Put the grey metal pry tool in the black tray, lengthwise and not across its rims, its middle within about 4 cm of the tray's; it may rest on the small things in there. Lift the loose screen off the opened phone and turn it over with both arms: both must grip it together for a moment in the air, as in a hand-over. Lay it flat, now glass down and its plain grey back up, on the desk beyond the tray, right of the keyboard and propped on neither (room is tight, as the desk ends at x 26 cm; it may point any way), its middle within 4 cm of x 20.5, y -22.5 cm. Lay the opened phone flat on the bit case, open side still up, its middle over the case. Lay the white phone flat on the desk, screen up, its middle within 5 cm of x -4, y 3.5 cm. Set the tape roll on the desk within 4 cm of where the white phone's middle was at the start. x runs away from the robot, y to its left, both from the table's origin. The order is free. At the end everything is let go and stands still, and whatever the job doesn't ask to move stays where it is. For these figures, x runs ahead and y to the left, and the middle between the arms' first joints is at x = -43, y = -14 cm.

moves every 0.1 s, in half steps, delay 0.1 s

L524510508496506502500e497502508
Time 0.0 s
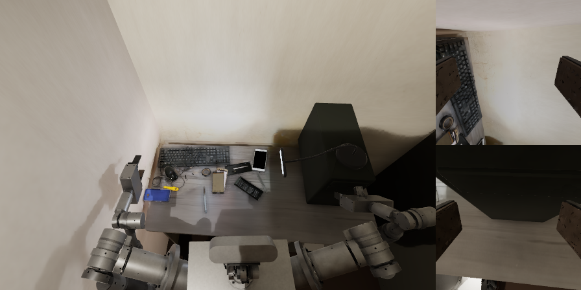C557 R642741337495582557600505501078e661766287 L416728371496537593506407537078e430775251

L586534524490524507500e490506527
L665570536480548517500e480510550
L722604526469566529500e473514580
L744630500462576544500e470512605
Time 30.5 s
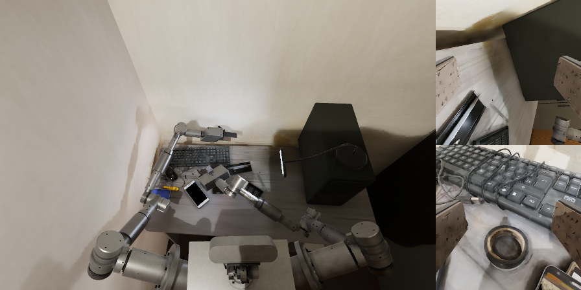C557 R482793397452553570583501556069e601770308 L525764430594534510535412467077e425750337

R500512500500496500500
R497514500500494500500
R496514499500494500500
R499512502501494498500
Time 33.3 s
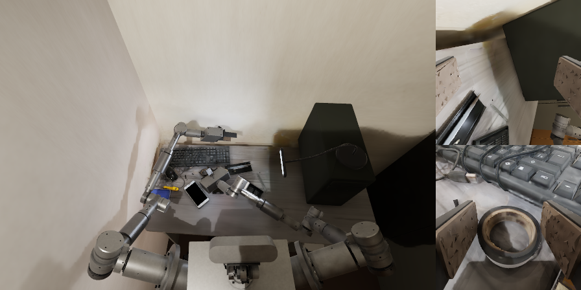C557 R482802397448553567579500561050e605771309 L525764430594534510535412467077e425750337

R500500500500500500492
hold
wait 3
R503488502
R504476505
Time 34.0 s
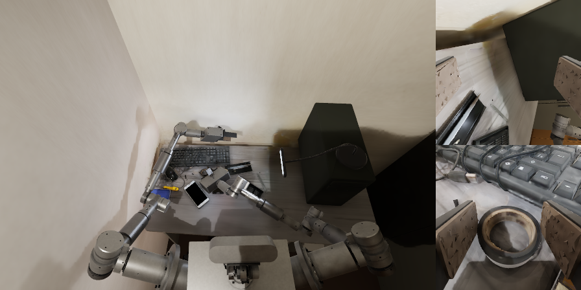C557 R482802397448553567579501561050e605771309 L525764430594534510535412467077e425750337

R501482506
R500482503
R500476500
R500472500
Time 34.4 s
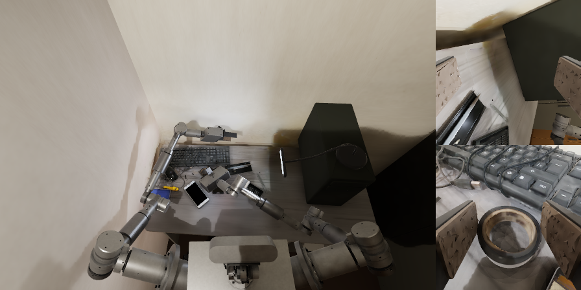C557 R482798397448553567579501561050e604770310 L525764430594534510535412467077e425750337

R500474500
R500474500
R500474500
R500484500
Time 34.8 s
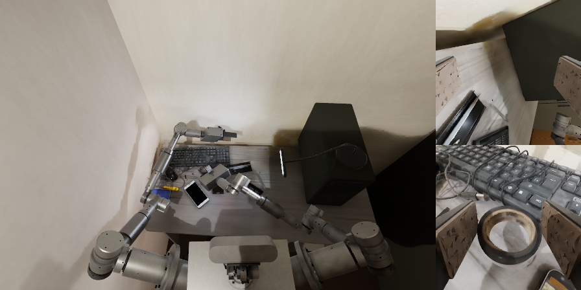C557 R482792397447553567579501561050e604770311 L525764430594534510535412467077e425750337

R500496500
hold
hold
R511494506502504501490e500504490
R545484523501514506490e501516458
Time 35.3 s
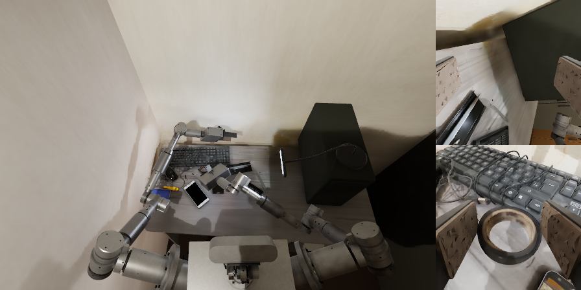C557 R482791397448553567579501561050e604770310 L525764430594534510535412467077e425750337

R598478546500528510490e503526422
R661486565499544512490e504530394
R725504573497556508490e504526378
R774524564496560499490e500516376
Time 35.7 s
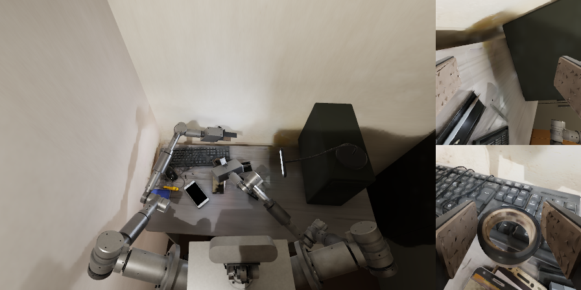C557 R515787411467549581594506535050e605775292 L525764430594534510535412467077e425750337

R789540541494560491490e497508383
R752542513494550488490e495500409
R662530496496532492490e496498442
R564514495498512496490e498498476
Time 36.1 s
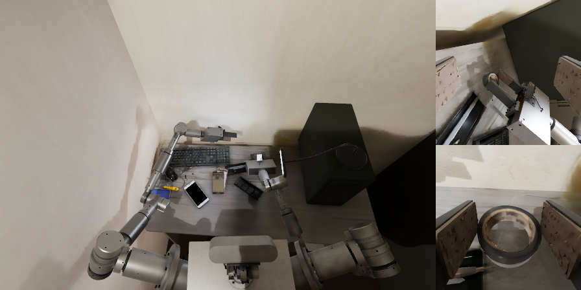C557 R562794417498553585600501502050e605776275 L525764430594534510535412467077e425750337

R510504497
hold
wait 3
R503512500
R504522501
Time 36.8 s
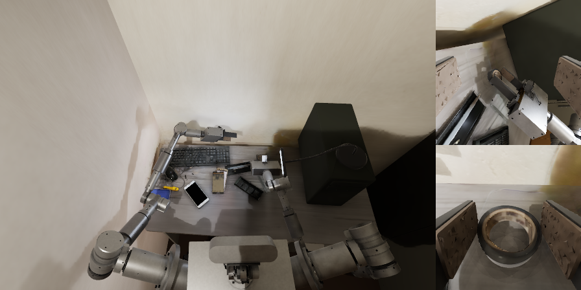C557 R567795416501553585600500499050e605776272 L525764430594534510535412467077e425750337

R503516500
R500516500e524504508
R500520500e529506511
R504516501
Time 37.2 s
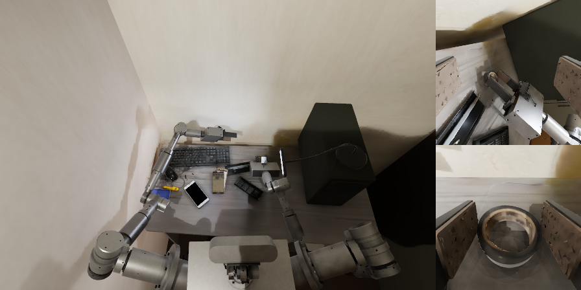C557 R566800416500554584600500499050e607777272 L525764430594534510535412467077e425750337

R500512500
R500514500
R500514500
R500510500e515502506
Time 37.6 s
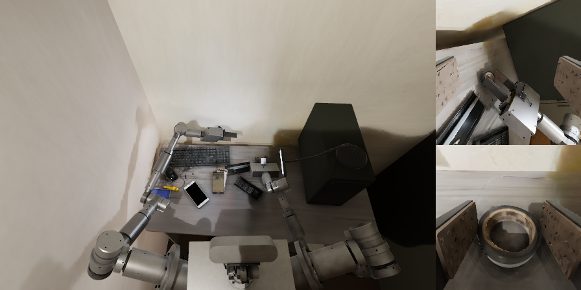C557 R566801416500553585600500499050e608777272 L525764430594534510535412467077e425750337

R500504500500500500517e514502508
R502502501500500500517
R500500500500500500507
hold
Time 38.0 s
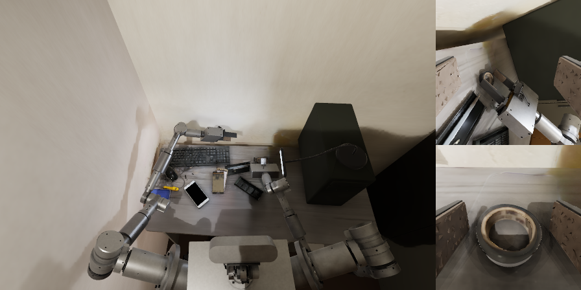C557 R566803416500553585600500499066e610777273 L525764430594534510535412467077e425750337

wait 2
R497488500
R494478501
R496484502
R497486500502500501512
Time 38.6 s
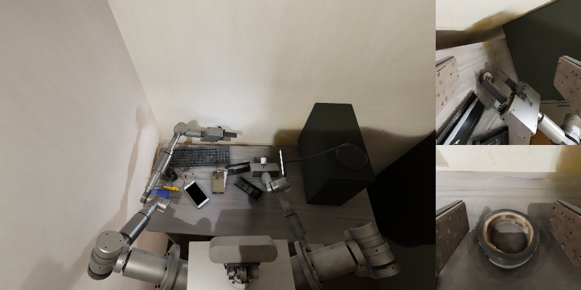C557 R566800416501553585600500499066e610777274 L525764430594534510535412467077e425750337

R498480499500500503512
R498476499
R498478499e508502513
R500488500e509502512
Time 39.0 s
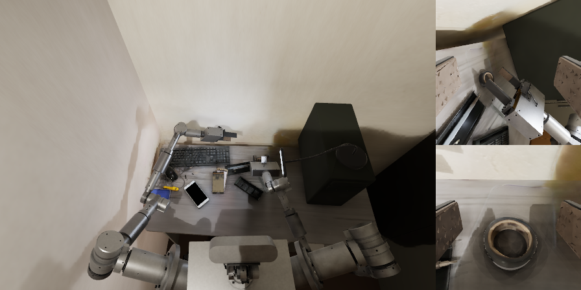C557 R566796416500553585600502499077e610777274 L525764430594534510535412467077e425750337

R499496502
hold
hold
R482500494499500502500e496500505
R432502481492496507500e487498520
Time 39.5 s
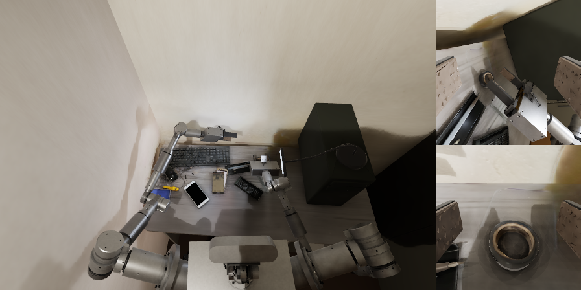C557 R565795416500553585600502499077e610777276 L525764430594534510535412467077e425750337

R370502460486492515500e477496540
R325498437481490518500e468494556
R304496409478490513500e459488569
R309494385477490508500e451482576
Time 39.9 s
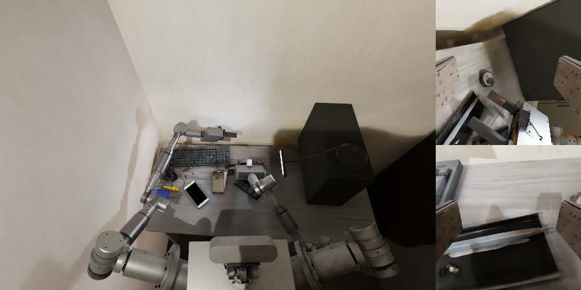C557 R537796405490562578599512503077e606776285 L525764430594534510535412467077e425750337

R334494371480492500500e451478576
R372498370486498492500e449472575
R411498382492502487500e450468570
R448496402500506483500e453466563
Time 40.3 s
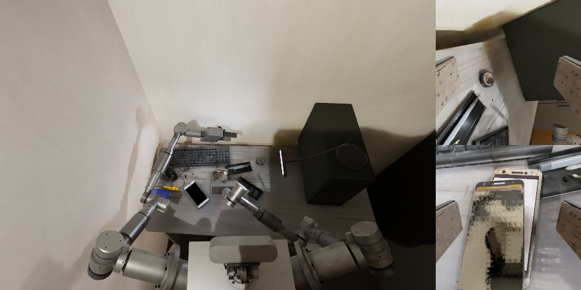C557 R506797378489573568599512503077e596772300 L525764430594534510535412467077e425750337

R477494428505510484500e459468552
R491494451507508488500e470474537
R499494474506504492500e483484522
R500498490e493494510
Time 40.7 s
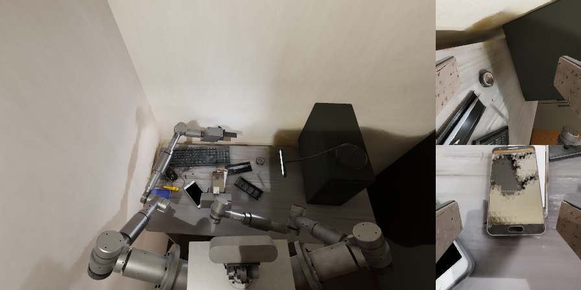C557 R501796364500572570600502498077e588766309 L525764430594534510535412467077e425750337

hold
hold
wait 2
R504506508
R510514517
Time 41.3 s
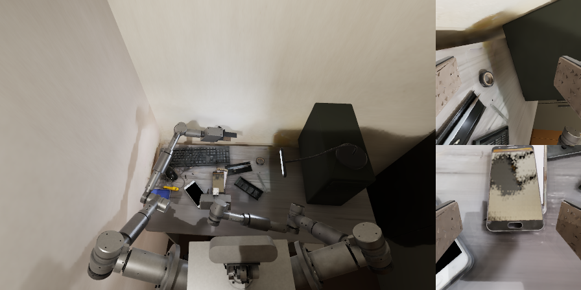C557 R501796363501571570600501498077e588766310 L525764430594534510535412467077e425750337

R508512513
R508514513501500498500
R506516515
R505518514
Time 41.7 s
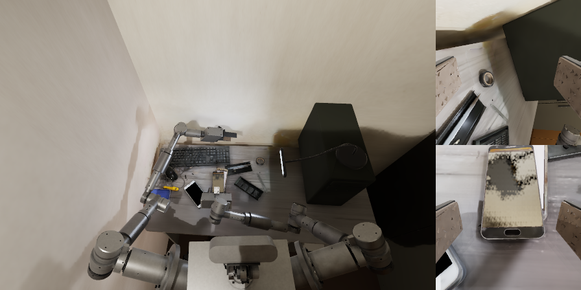C557 R502799366501571570600501498077e589766311 L525764430594534510535412467077e425750337

R504518511
R502518504
R502516501501500498500
R502512501
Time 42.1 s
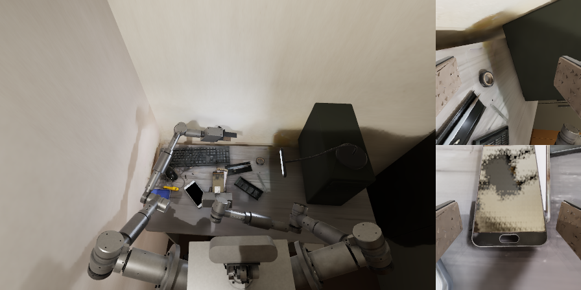C557 R503802368501571571600500498077e591766311 L525764430594534510535412467077e425750337

R500510500e503498510
R500506500500500500479e503496510
R499500502500498500479
R500500500500500500491
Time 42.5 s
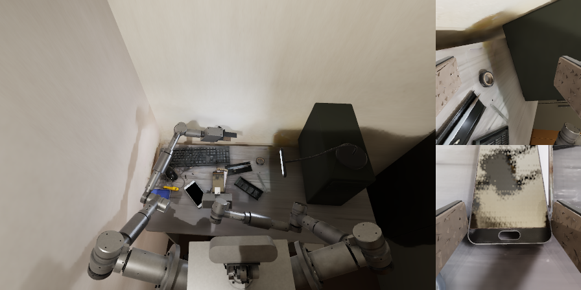C557 R503804368502571571600500498066e591766312 L525764430594534510535412467077e425750337

R500500500500500500491
R500500500500500500491
R500490500
R497478500
R497474500
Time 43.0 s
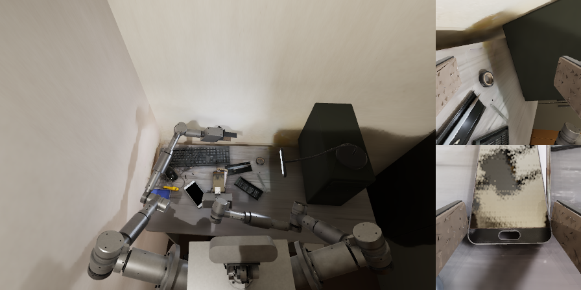C557 R503803368502571571600499498066e591766312 L525764430594534510535412467077e425750337

R498476499
R498478499
R498478499
R500486500
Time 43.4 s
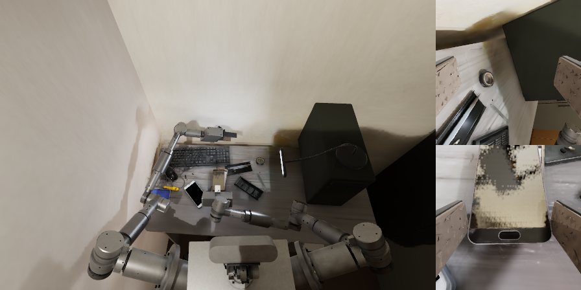C557 R503798368502570571600499498066e590765313 L525764430594534510535412467077e425750337

R500496500
hold
hold
R494494501500502510490e508506493
R488476506499512539490e521520471
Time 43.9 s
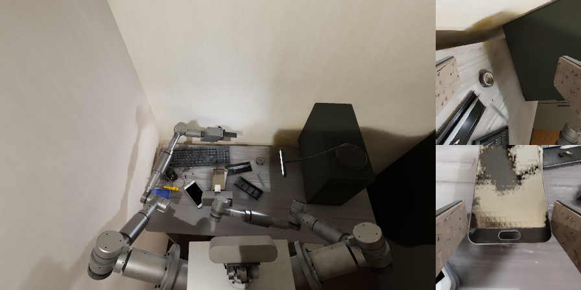C557 R503797368501570571600501498066e591766312 L525764430594534510535412467077e425750337

R493448522497528570490e539536441
R521418548499544592490e548544416
R570394580503558600490e554542401
R625382600508564596490e552536394
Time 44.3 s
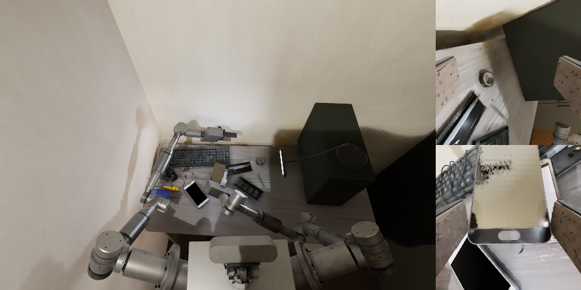C557 R506779378478563575574561470066e599773298 L525764430594534510535412467077e425750337

R663388599515562581490e548526399
R664412575517552560490e539516414
R613448542512534534490e523508445
R548482516503514512490e508502479
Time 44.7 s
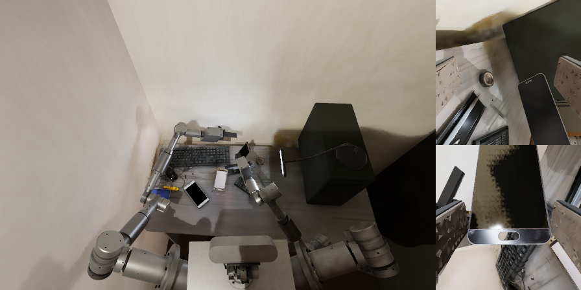C557 R534760394483546587528587460066e606777282 L525764430594534510535412467077e425750337

R509496502
hold
hold
hold
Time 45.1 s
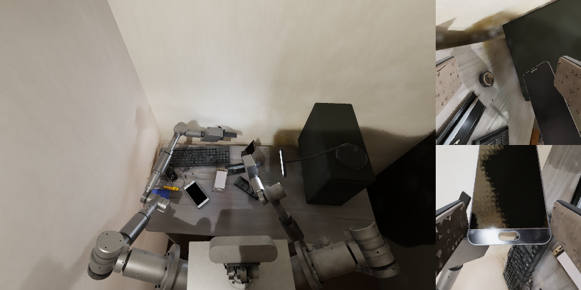C557 R538759395485545588524588459066e607777280 L525764430594534510535412467077e425750336

hold
L508502493495498496500e500506493
L526508479482490484500e499524474
L545514463465482467500e499546452
L554518451451478456500e500560430
L552520447440474450500e502564417
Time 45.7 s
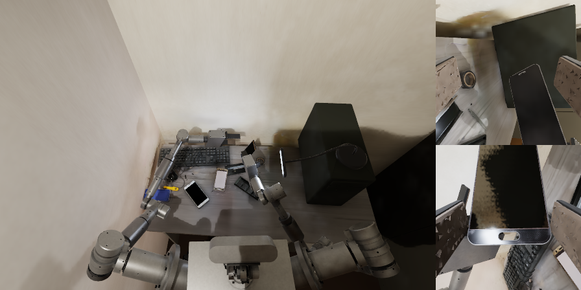C557 R538759395485545588524588459066e607777280 L533765424597516516517402492077e425758327

L543518449434474448500e504560411
L527520458436476452500e504552414
L515518469447480461500e504538428
L507514480466488475500e502522454
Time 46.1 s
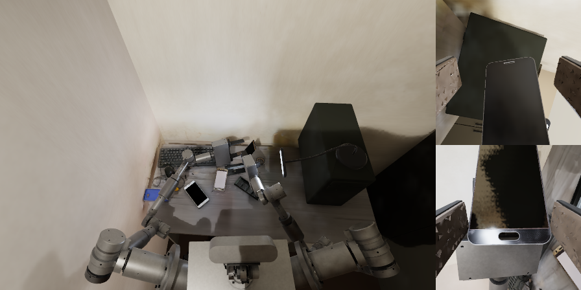C557 R538759395485545588524588459066e607777280 L540768416595494530484406532077e426767314

L502508491486496492500e500508480
hold
hold
hold
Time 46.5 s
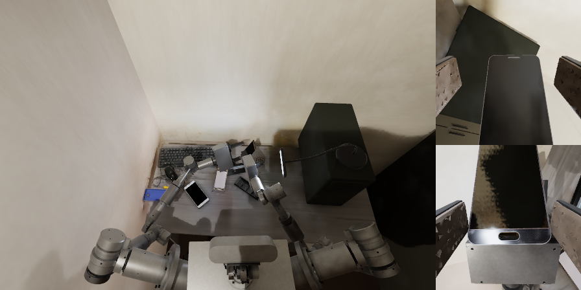C557 R538759395485545588524588459066e607777280 L541769414594491534476412541077e427770308

hold
L508492499
L517484498
L517484498501500498500
L518486496
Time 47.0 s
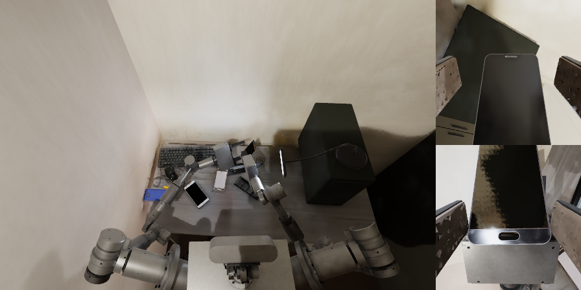C557 R538759395485545588524588459066e607777280 L543767414594490534476412541077e427769309

L522484494
L515490494
L509496494
L505498496
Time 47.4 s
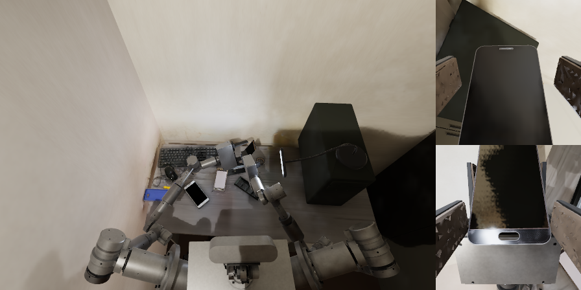C557 R538759395485545588524588459066e607777280 L546765413593490534476412540077e428769309

L505498496
L505498496
L505498496e490498503
L504498498e486498505
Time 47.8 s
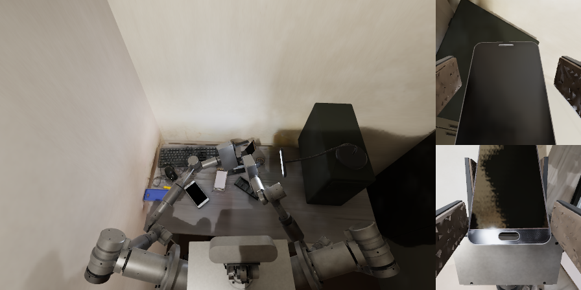C557 R538759395485545588524588459066e607777280 L547764412594490534476412540077e429769309

L501500498500498500480
L499500502500498500480
L500500500500500500491
L500500500500500500491
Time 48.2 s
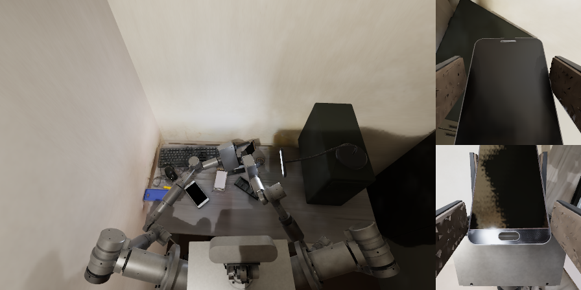C557 R538759395485545588524588460066e607777280 L548764412593490534476412540066e428769309

L500500500500500500491
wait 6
R500500500500500500514
R500500500500500500512
R500500500501500498505
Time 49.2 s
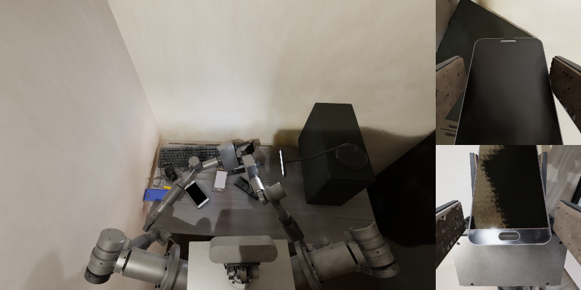C557 R538759395485545588523588459075e607777280 L548764412593490534476412540066e428769309

hold
hold
hold
R503496492
R505492486
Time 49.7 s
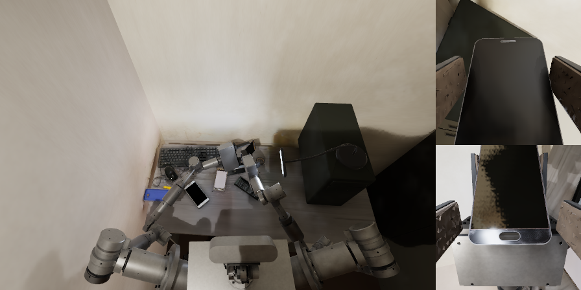C557 R538759395485544588524588460077e608777280 L548764412593490534476412540066e428769309

R507492488
R502494487
R500496487e510502507
R498494489e512502511
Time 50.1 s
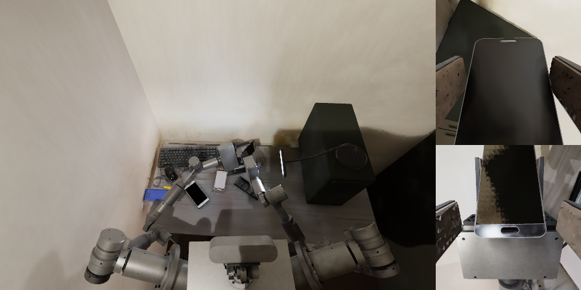C557 R539758392485544588523588460077e608777279 L548764412593490534476412540066e428769309

R496492489
R496486489
R494480488
R494476491
